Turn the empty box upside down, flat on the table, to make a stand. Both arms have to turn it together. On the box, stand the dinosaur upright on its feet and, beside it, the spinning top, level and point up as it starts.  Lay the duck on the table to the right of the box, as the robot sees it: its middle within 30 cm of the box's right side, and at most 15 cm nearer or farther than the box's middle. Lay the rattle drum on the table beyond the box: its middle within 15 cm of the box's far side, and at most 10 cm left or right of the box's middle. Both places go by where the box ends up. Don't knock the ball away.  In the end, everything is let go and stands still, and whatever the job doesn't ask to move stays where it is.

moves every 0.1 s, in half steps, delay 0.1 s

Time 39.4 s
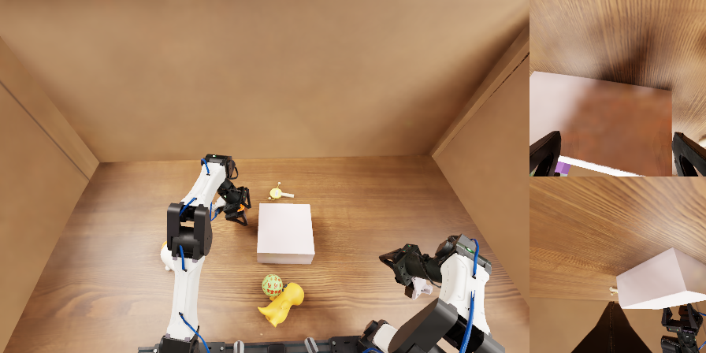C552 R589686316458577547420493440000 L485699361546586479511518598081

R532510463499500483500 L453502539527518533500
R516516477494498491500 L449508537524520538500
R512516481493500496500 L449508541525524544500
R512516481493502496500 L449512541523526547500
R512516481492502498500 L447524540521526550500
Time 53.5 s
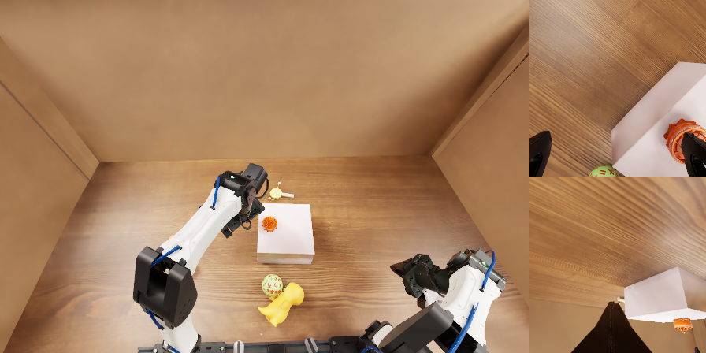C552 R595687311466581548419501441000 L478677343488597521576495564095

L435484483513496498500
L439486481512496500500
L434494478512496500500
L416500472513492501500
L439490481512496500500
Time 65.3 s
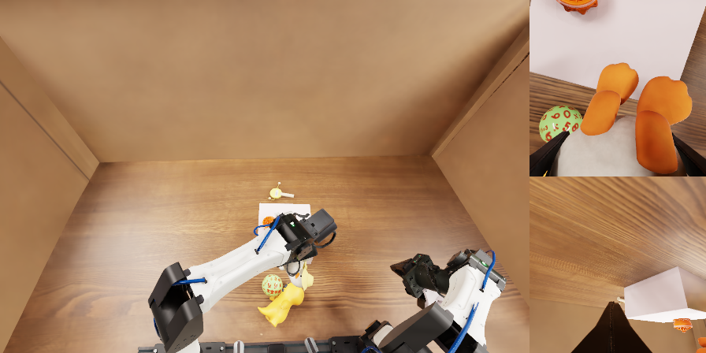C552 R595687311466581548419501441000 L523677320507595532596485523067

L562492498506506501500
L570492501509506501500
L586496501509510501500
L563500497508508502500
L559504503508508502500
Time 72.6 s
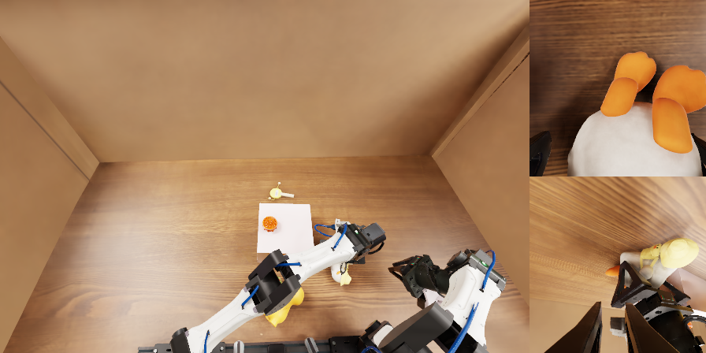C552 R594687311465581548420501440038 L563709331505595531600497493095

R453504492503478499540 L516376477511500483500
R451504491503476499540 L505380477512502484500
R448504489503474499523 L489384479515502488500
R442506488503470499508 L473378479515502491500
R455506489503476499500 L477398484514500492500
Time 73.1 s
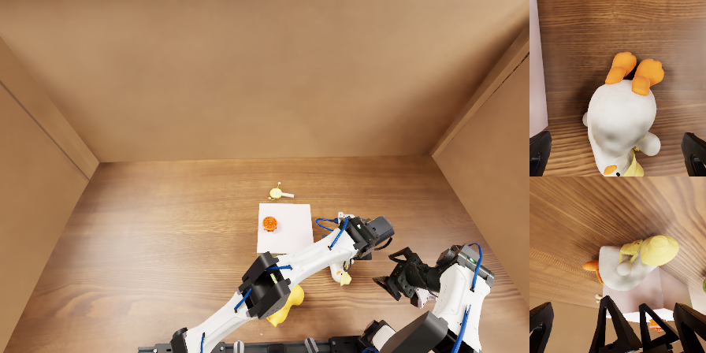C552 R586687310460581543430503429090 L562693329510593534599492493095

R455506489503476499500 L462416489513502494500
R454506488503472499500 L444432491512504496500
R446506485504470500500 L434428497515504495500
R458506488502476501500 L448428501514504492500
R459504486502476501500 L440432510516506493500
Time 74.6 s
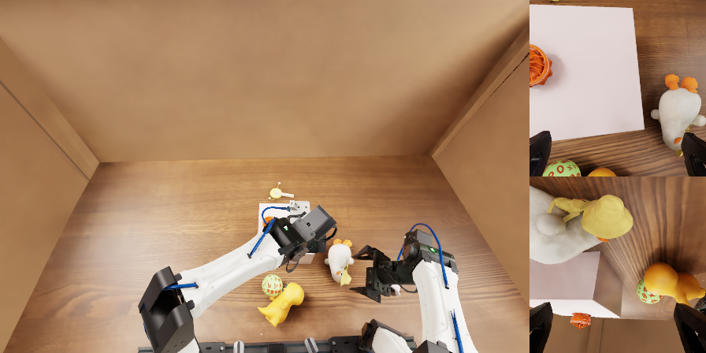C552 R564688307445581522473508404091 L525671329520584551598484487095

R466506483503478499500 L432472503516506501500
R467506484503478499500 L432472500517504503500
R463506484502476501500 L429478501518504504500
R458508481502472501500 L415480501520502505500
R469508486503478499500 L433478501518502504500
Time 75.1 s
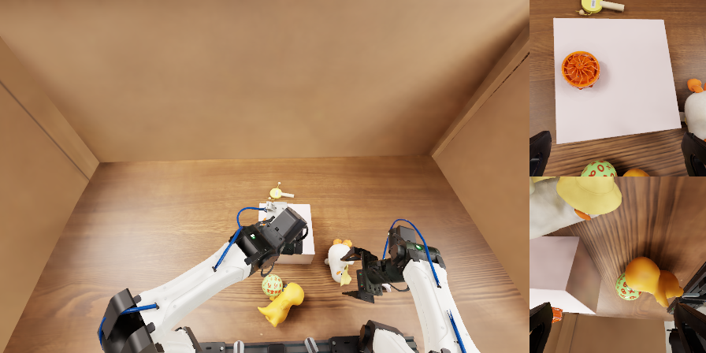C552 R555688304442581512492509401091 L508669329519579559598486487095

R466508486503478499500 L433478498517500506500
R462508486503476499500 L427484500519498507500
R457508483502472501500 L413484500521496508500
R470508484500480500500 L432480500517498506500
R467510484500482500500 L433482498516498508500
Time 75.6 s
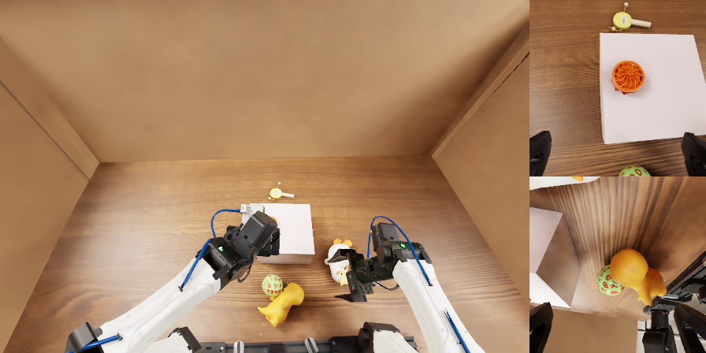C552 R549688302441581505509513401091 L494667329516573566599488489095

R460512485500480500500 L428486498518496509500
R453514481498476499500 L415486497519494512500
R467514482494484499500 L434484497517496511500
R472524485494490499500 L434484497517496511500
R472532488494494499500 L428488495517494511500
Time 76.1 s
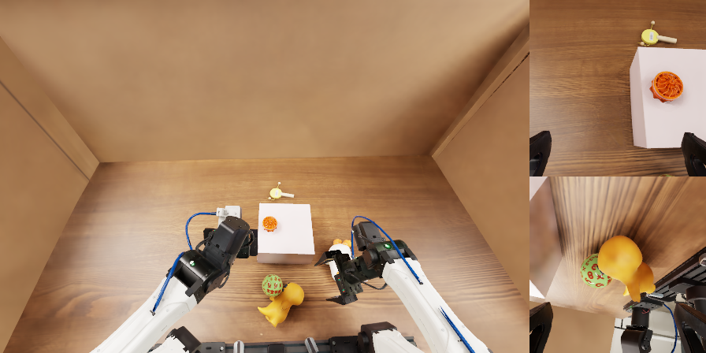C552 R541689301440580498525516404091 L479665329509567573600492495095

R470540484492494498500 L414488494517492511500
R479534485490498496500 L438486494514496508500
R492524486491502495500 L442488495514500508500
R499516490493504496500 L439492493512502507500
R502514492495504497500 L434492490512500507500
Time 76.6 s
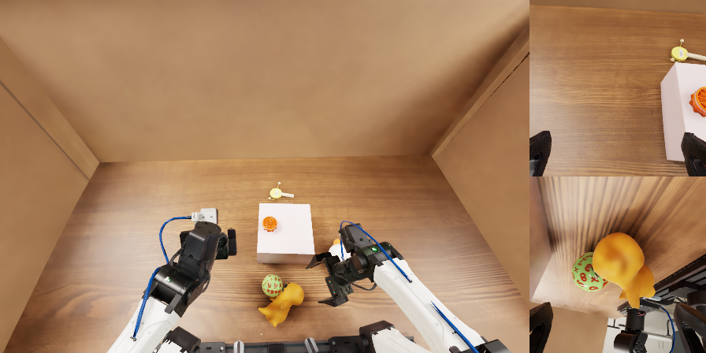C552 R536693300440580494529515406091 L462663328499560580600496504095

R504512493 L451490491512504507500
R504512493 L466492493509508505500
R504512493 L474494493506510506500
R503510495 L480494495507512504500
R502506497 L486494496507512504500
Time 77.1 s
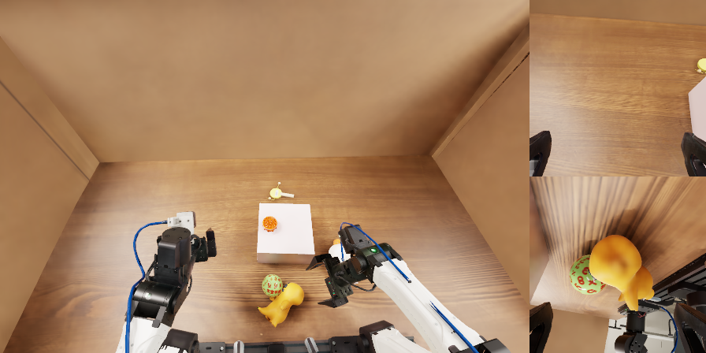C552 R536694299441580494528513405091 L449662327492555583599499511095

L493494496505512503500
L497496498503512502500
L497494498503510502500
L497496498506510501500
L497494498506510501500
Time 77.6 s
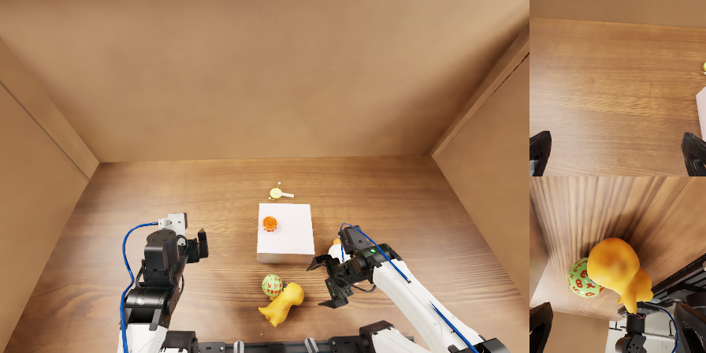C552 R536694299441581494528512405091 L443661326491554584599499510095

L499494497506510501500
L507496500503510502500
L512496500503510502500
L512496500503508502500
L509496501503508502500
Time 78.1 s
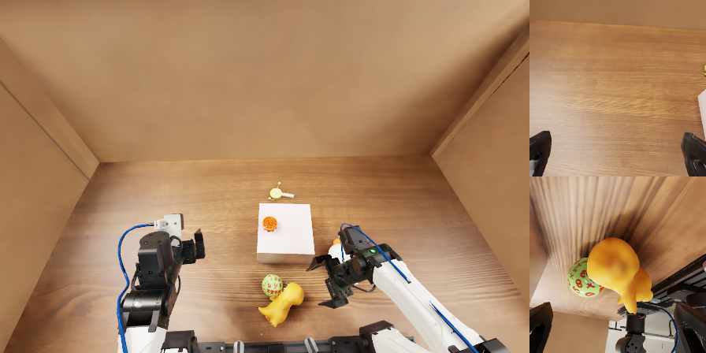C552 R536694299441581494528513405091 L442661326492553584600499510095

L509496501503508502500
L509496501502506501500
L506498499
hold
hold
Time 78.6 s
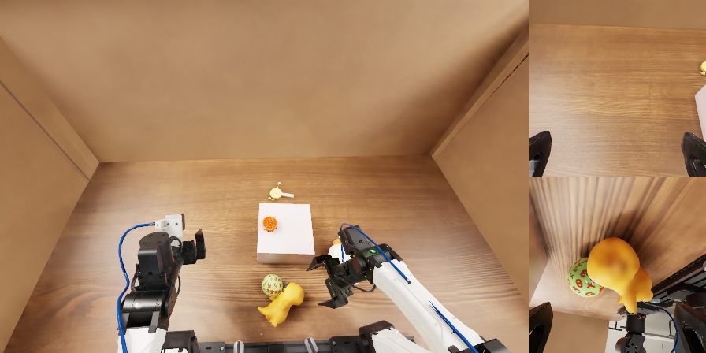C552 R536694299441581494528513405091 L443661326494552585600500507095

hold
hold
R482522498504500498500
R465542495505500496500
R459558486499504494500
R466560486493508493500
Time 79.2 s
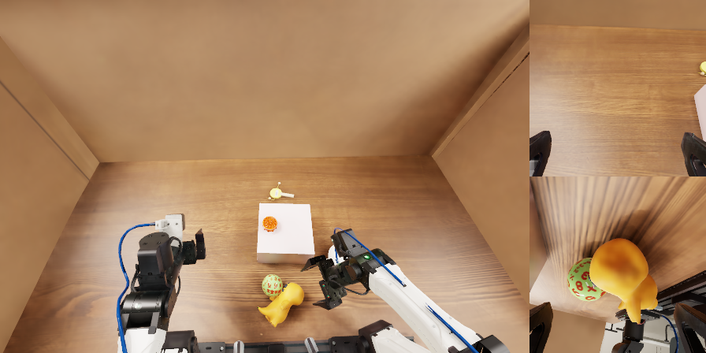C552 R531698299441581497531519407091 L443661326494552585600500507095

R479548489491512492500
R485544493488512493500
R488540497490510494500
R489538495491506495500
R491532495491506495500
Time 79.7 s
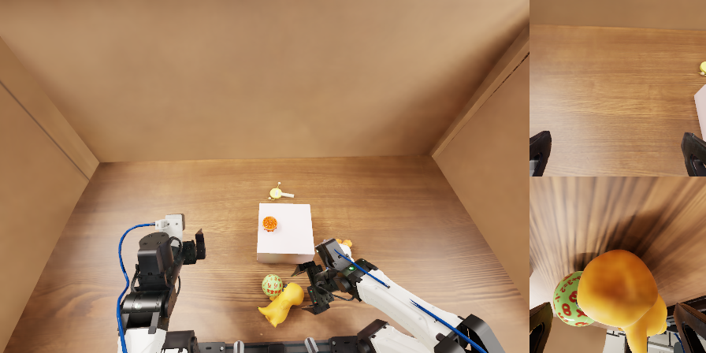C552 R525707298442581498529518406091 L443661326494552585600500507095

R495526497493504496500
R495522497494504494500
R496522495496504495500
R495522497496504495500
R497524498493504496500
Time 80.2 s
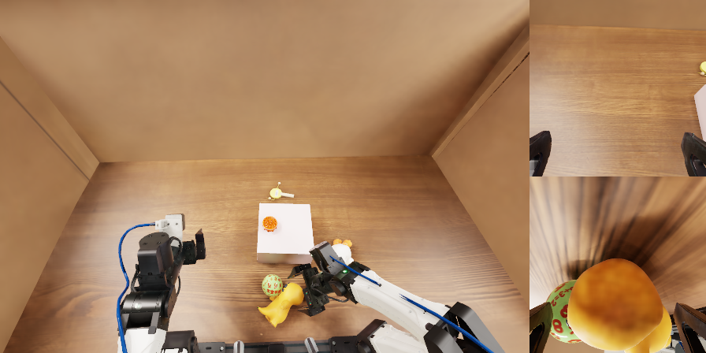C552 R523711298442582498529518406091 L443661326494552585600500507095

R499522497493504496500
R502516497495502497500
R502510497
R501508498498502496495
R503508499498502496495
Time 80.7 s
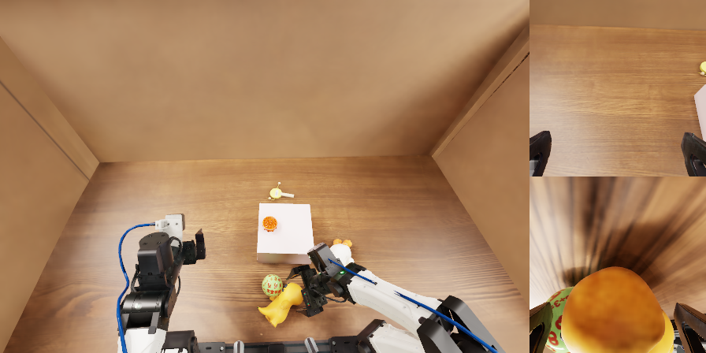C552 R522712298442582497528517406090 L443661326494552585600500507095

R503508499498502496491
R503506499497502498491
R503504499498500499491
R502502501498500499491
R502500501500500500491
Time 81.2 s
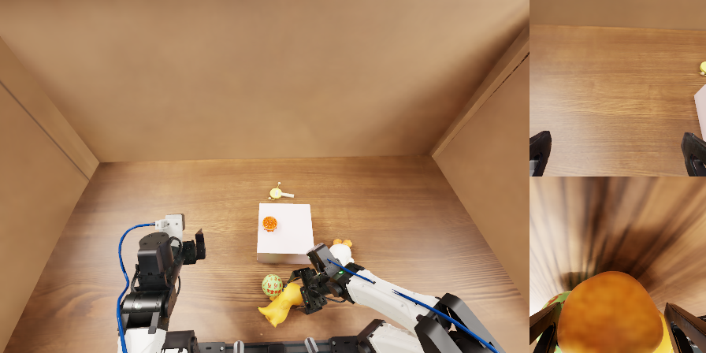C552 R522713297444583497528515405075 L443661326494552585600500507095

R500500500500500500491
R500498500500500500491
R500498500500500500491
R500498500500500500491
R500498500500500500491
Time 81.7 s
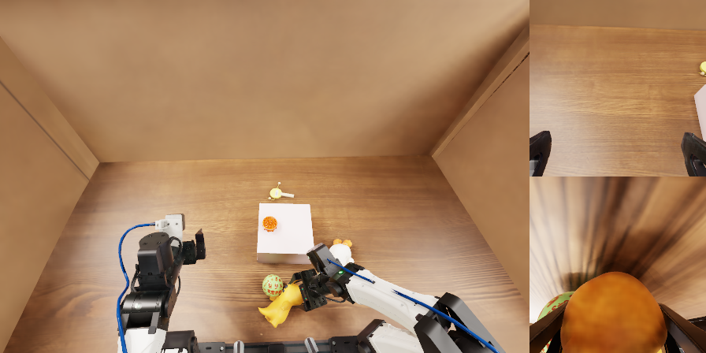C552 R522713297444583497528515405060 L443661326494552585600500507095

R500498500500500500491
R500500500500500500491
R500498500500500500495
R500500500500500500495
R499498502500500500495
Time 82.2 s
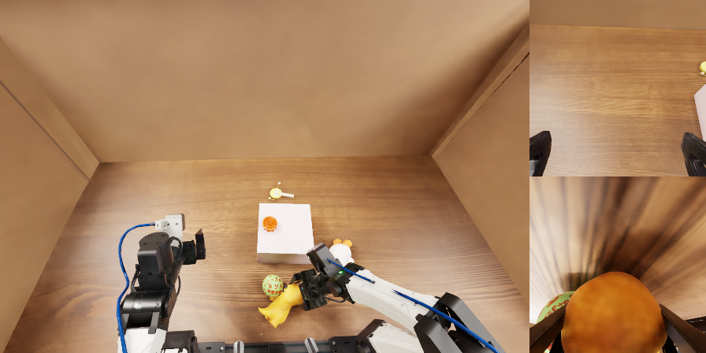C552 R522713297444583497528515405058 L443661326494552585600500507095

R500498500500500500506
R499498502
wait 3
R499494490
R498488480
R500470481
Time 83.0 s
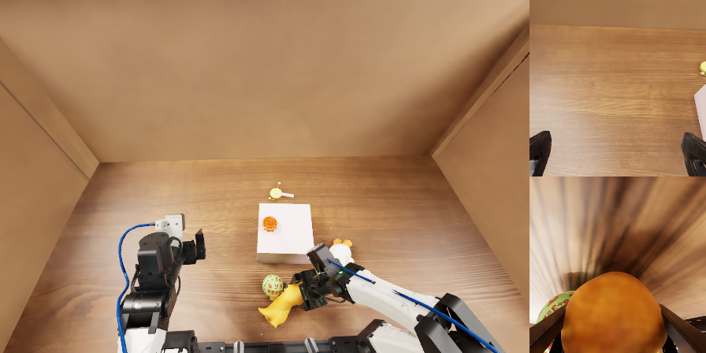C552 R523713297444583496528515405058 L443661326494552585600500507095

R502458485
R499428494
R491396504506500506500
R495372516522500499500
R505366519533498492500
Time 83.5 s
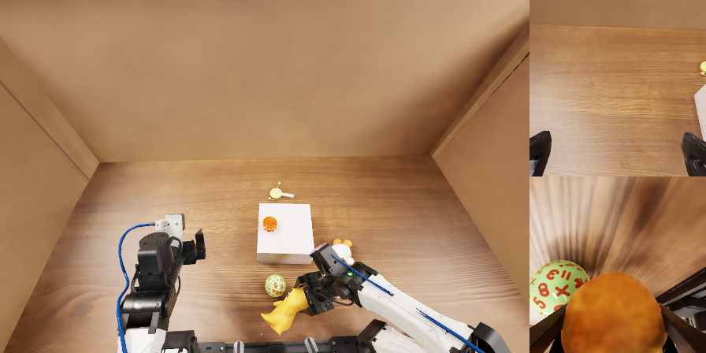C552 R525699292447585494529512405058 L443661326494552585600500507095

R504408521530500493500
R501454522521502496500
R502490513509502496500
R500494507
R497492505
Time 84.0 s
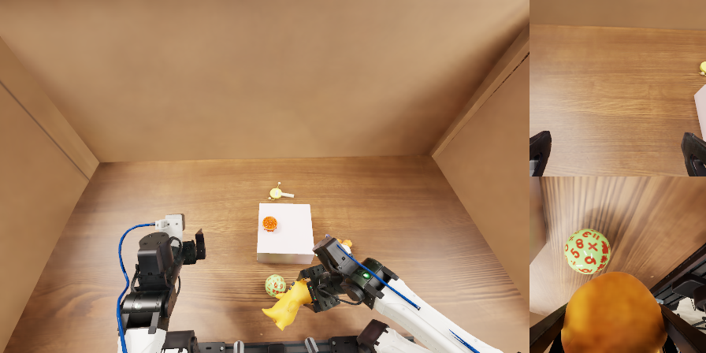C552 R526688294450587504530521407058 L443661326494552585600500507095

R495492504
R495492504
R495492504
R498494503
R499498502
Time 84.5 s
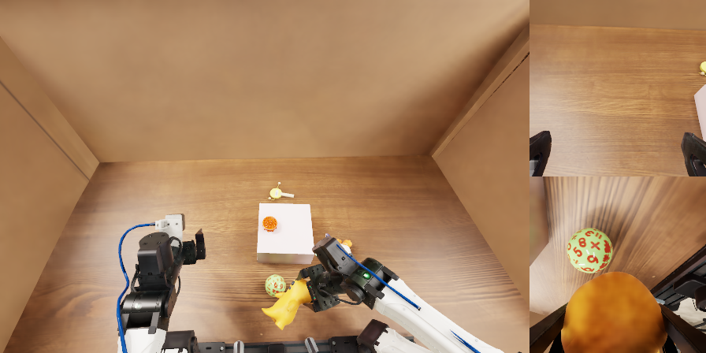C552 R525687294450587505530522407058 L443661326494552585600500507095

R499500502
hold
R501486510505502496500
R505472519510502492500
R510450537521502485500
R516438550528502477500
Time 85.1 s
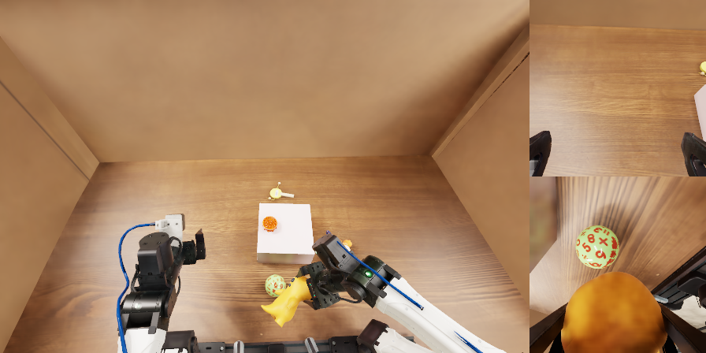C552 R526683296453588509530525408058 L443661326494552585600500507095

R519432564537502474500
R522434570542502470500
R528442573543502465500
R531448576544500464500
R533454577543500461500
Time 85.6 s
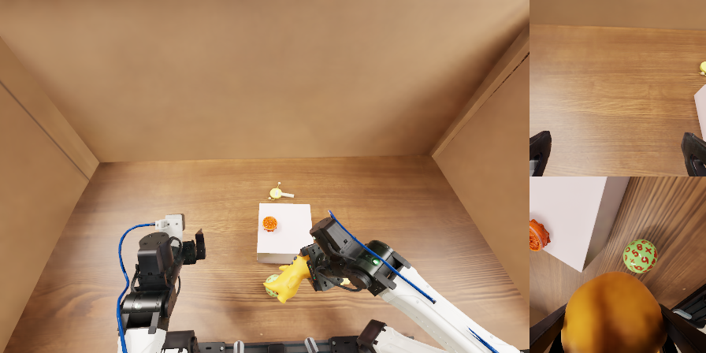C552 R528667309466589531532542415058 L443661326494552585600500507095

R534456575541500460500
R532460574541500457500
R533464572542500455500
R533468572540502454500
R531468576540504454500
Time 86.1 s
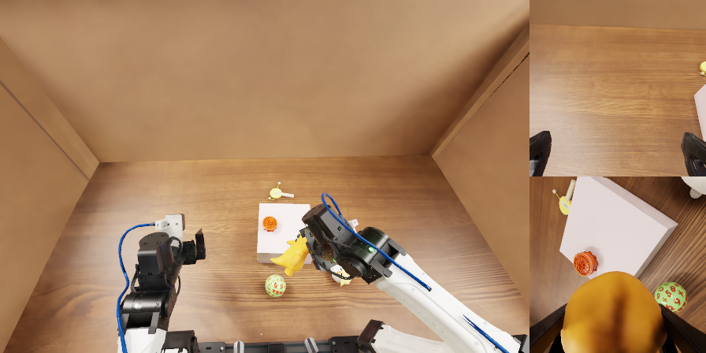C552 R531660321484585551541553426058 L443661326494552585600500507095

R526470580540504454500
R525472581539504451500
R524482583538506450500
R522488582538506450500
R521506581536508449500
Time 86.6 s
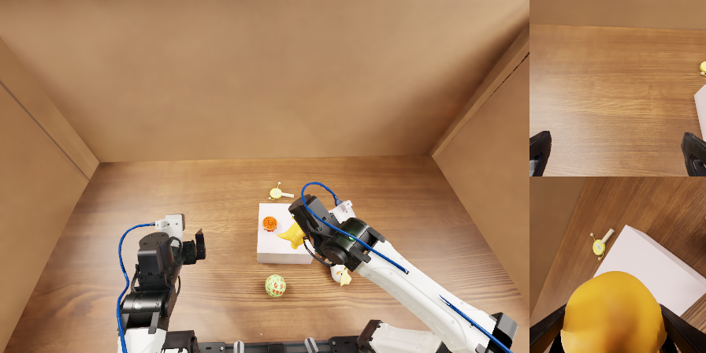C552 R532655337503571571551560438058 L443661326494552585600500507095

R520528574533508447500
R525540546518508452500
R529554525508508456500
R526550519509506466500
R523554516506506471500
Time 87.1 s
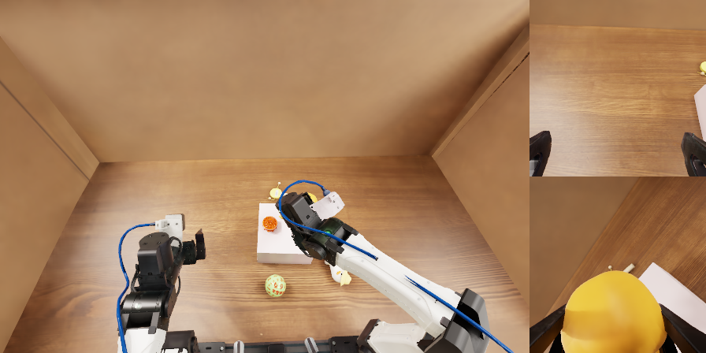C552 R532658350517552584560562450058 L443661326494552585600500507095

R521548508501504472500
R520544503499504478500
R519540500499502483500
R517542499498502485500
R517538499495502485500
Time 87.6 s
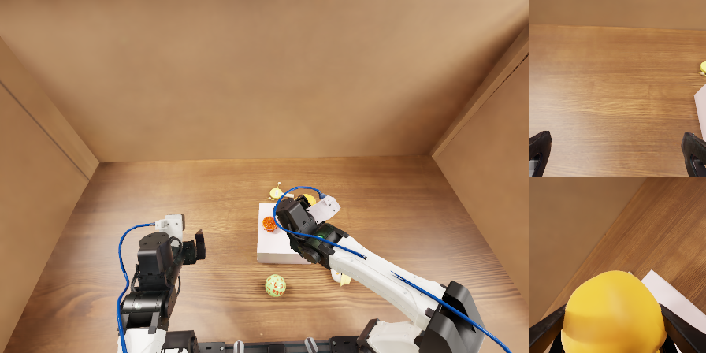C552 R532663352520549585563560451058 L443661326494552585600500507095

R515536498495502485500
R515538498497502486500
R515540498496502488500
R517540496496502488500
R517534496496502488500
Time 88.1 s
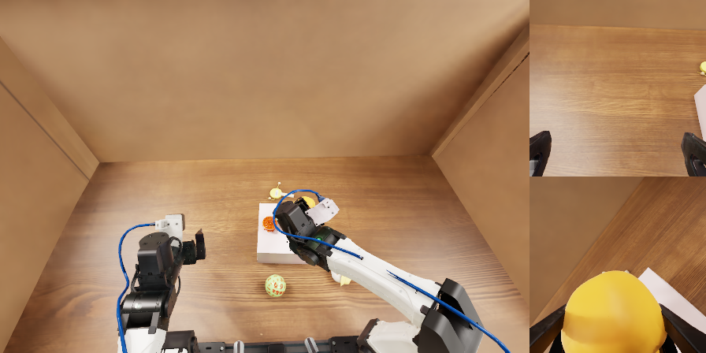C552 R532666352520549585564559451058 L443661326494552585600500507095

R515528495496502488500
R514524497496502488500
R514524497496502488500
R514524497496502488500
R514522497497502489500
R513518498497502489500
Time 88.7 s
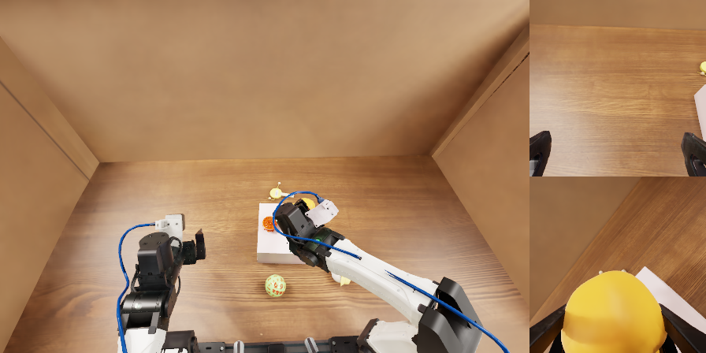C552 R533669351521550584565557450058 L443661326494552585600500507095

R510510499500502493500
R507504500
R504500500
hold
hold
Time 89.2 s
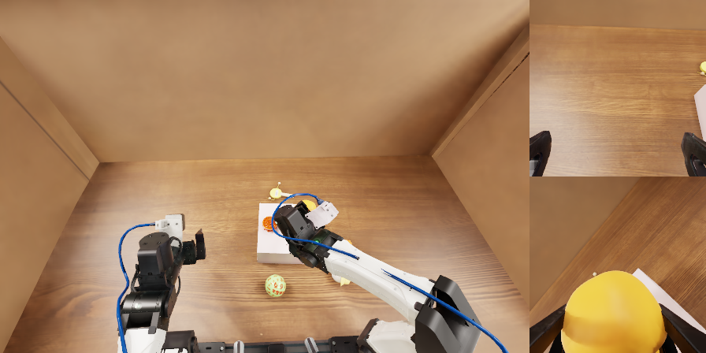C552 R534670351523549584567555450058 L443661326494552585600500507095

hold
hold
hold
R500502500500500500514
hold
R500502500500500500496
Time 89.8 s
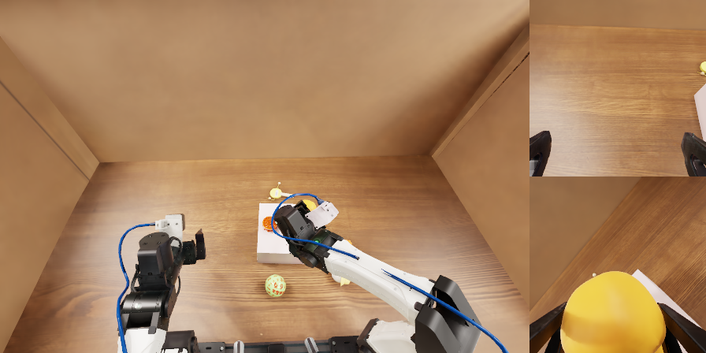C552 R534670351524549584567555449071 L443661326494552585600500507095

R500500500499500502491
hold
hold
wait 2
R498502499499500502504
hold
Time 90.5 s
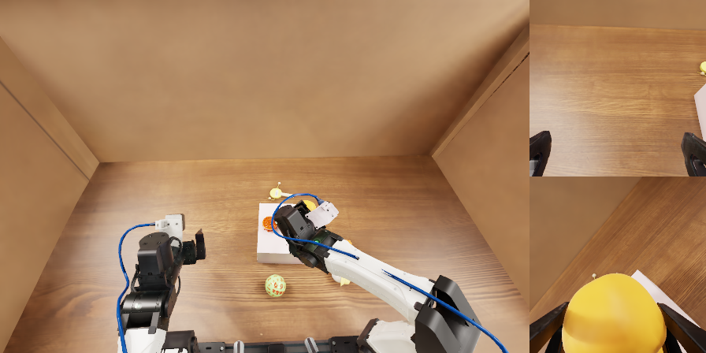C552 R534670351524549584567555449064 L443661326494552585600500507095

hold
hold
hold
hold
R497500501500500500507
R497500501500500500507
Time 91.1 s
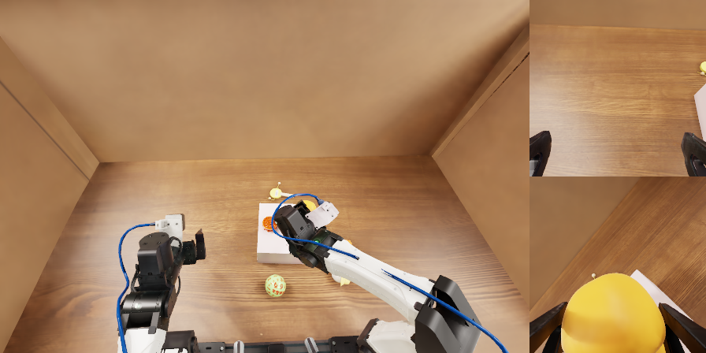C552 R534670351524549584567554449070 L443661326494552585600500507095

hold
hold
R499496502
R499496502
R499496502502500501513
R499496502502500501513
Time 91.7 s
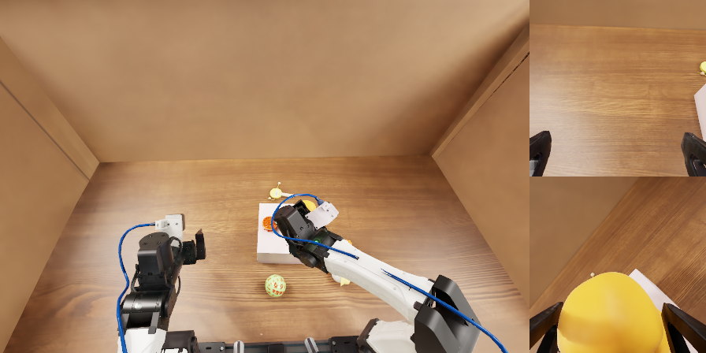C552 R534670351524549584567554449076 L443661326494552585600500507095

R499496502502500501506
R499496502
R499496502
hold
R498482499
R498470496
R493452481
R489438465
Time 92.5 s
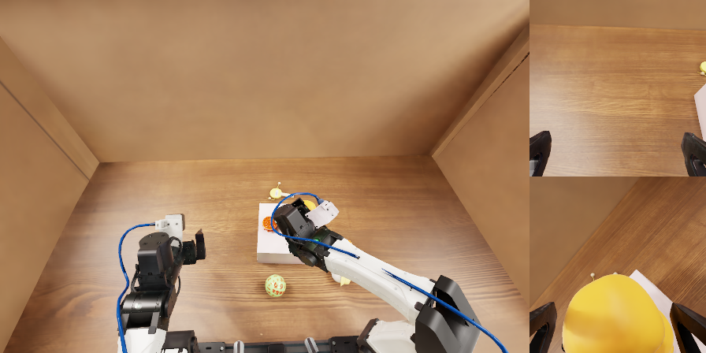C552 R534669351525550583567553448085 L443661326494552585600500507095

R480422434507500504500
R475404412511500509500
R476396417513504513500
R483394436517510515500
R493426465516512517500
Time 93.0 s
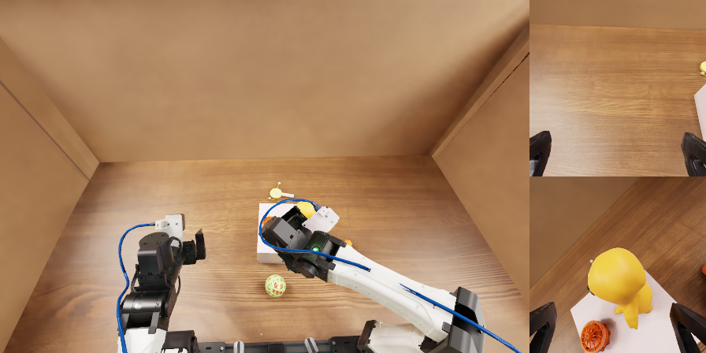C552 R530657336524553581572546449085 L443661326494552585600500507095

R497458489515510514500
R502486497509508508500
R504492498506504501500
R502492497
R502494497
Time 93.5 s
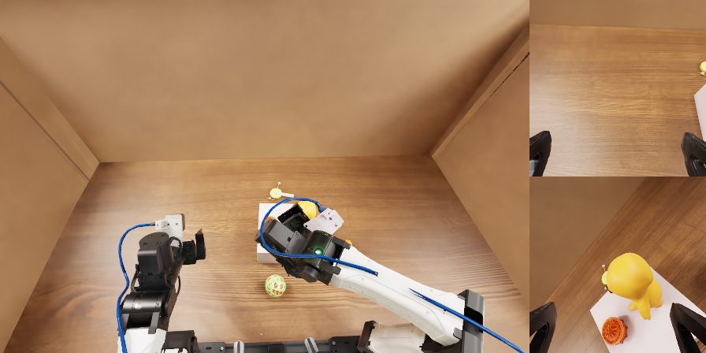C552 R528650333523550583566555448085 L443661326494552585600500507095

R502494497
R501496498
hold
hold
hold
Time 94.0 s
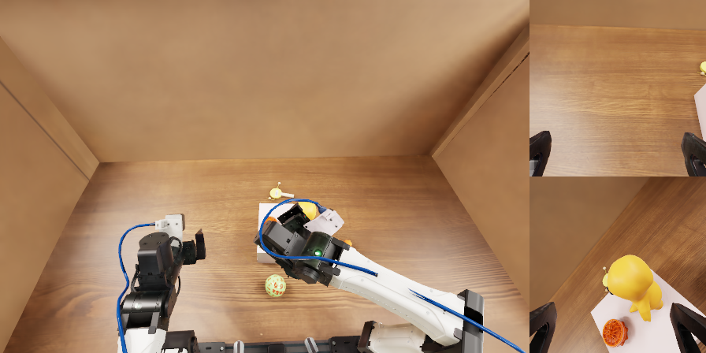C552 R529649333524549584566555449085 L443661326494552585600500507095

hold
hold
hold
hold
hold
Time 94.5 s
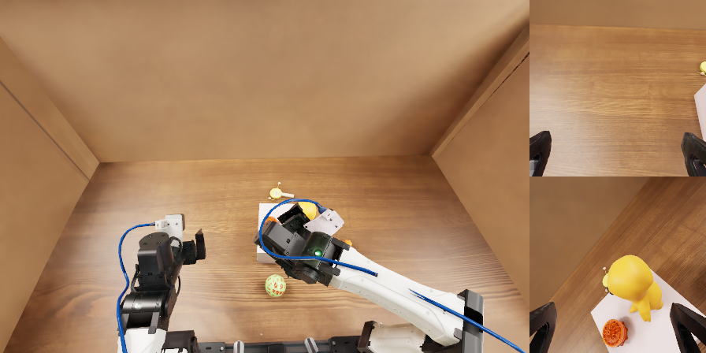C552 R529649333524548584566555449085 L443661326494552585600500507095

hold
hold
hold
hold
hold
